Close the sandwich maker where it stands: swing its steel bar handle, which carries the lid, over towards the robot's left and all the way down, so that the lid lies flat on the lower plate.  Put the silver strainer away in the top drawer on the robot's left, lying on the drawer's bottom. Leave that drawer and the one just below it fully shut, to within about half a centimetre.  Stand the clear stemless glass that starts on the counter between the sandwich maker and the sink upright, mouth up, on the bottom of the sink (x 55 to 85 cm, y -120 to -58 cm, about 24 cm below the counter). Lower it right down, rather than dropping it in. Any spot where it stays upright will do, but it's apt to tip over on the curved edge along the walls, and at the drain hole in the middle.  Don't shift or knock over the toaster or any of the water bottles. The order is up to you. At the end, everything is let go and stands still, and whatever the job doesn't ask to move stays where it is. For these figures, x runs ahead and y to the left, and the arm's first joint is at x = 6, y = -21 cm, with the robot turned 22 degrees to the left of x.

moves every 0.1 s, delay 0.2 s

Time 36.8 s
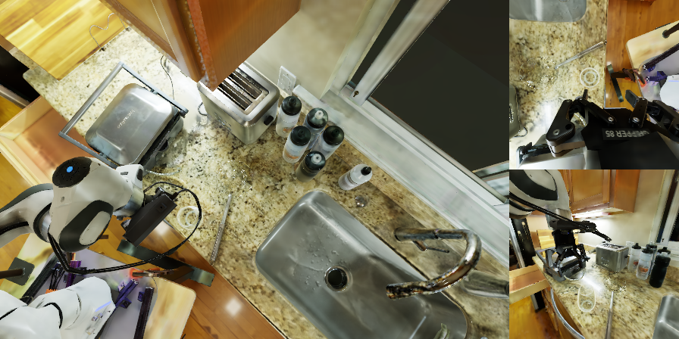C576 R429704261519597482434499425084e355585186

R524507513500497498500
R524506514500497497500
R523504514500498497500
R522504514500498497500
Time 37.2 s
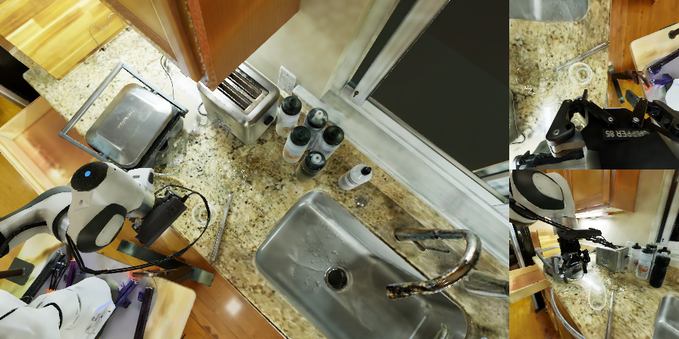C576 R433709260518597482434498425084e358585191

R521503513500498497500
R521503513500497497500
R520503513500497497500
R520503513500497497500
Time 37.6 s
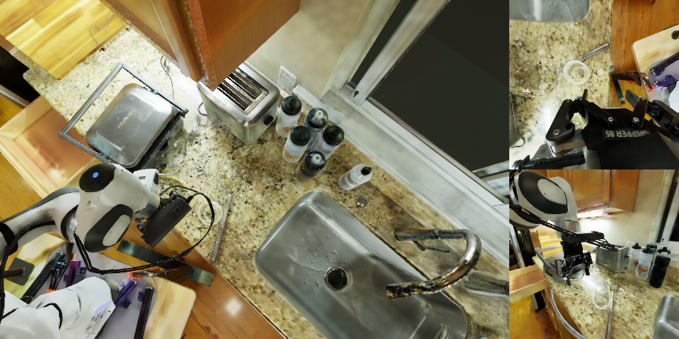C576 R435711260519597482434498425084e360585193

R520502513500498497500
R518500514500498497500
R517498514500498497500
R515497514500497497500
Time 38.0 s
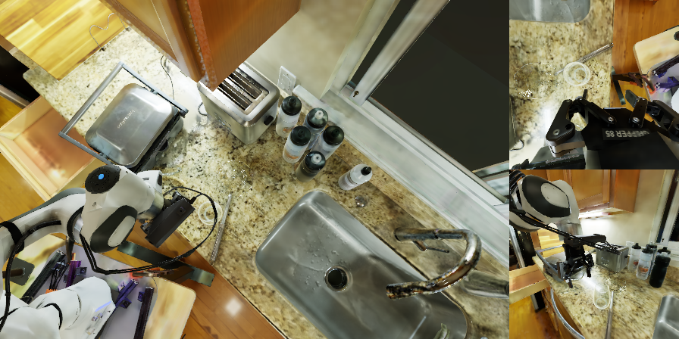C576 R437713260519597482434498425084e361585195

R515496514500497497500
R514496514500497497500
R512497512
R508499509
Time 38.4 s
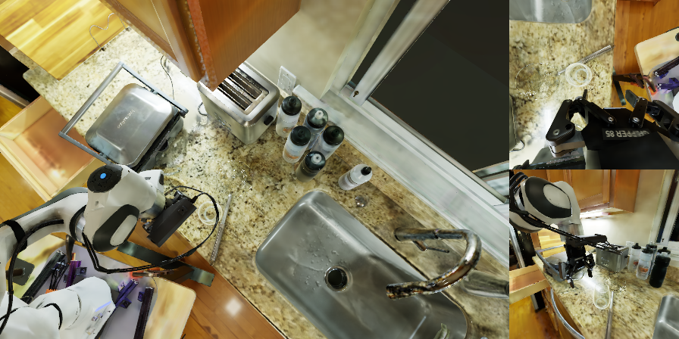C576 R438713261520596482435499424084e362585197

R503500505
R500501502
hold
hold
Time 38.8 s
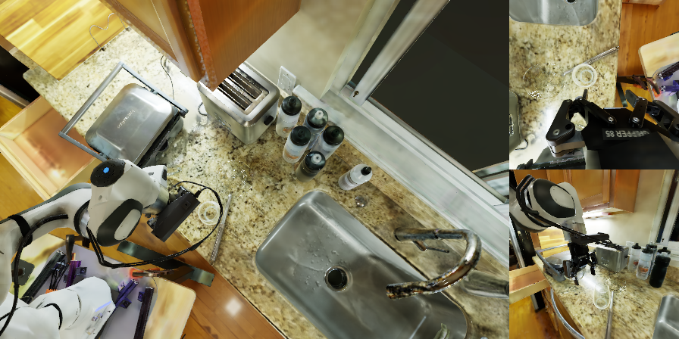C576 R441713264522596482436500423084e363585199

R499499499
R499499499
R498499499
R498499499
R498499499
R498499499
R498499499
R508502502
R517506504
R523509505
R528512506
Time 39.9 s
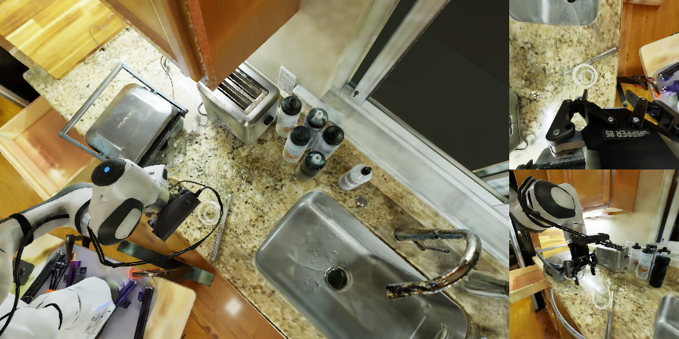C576 R442713264522596482436500423084e364585200

R529515507
R528515508
R522513508
R519512508
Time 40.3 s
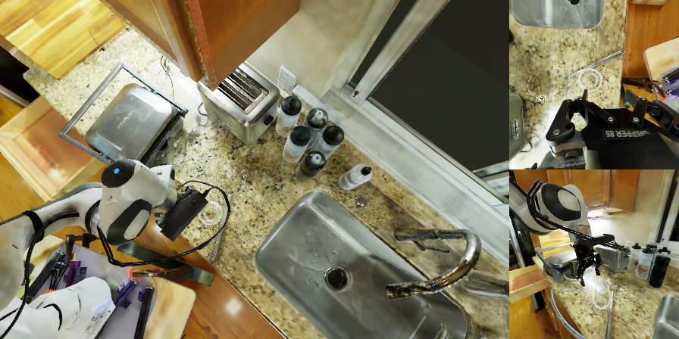C576 R448714265523596483436501423084e366586203

R517511507
R516510507
R514509506
R513509506
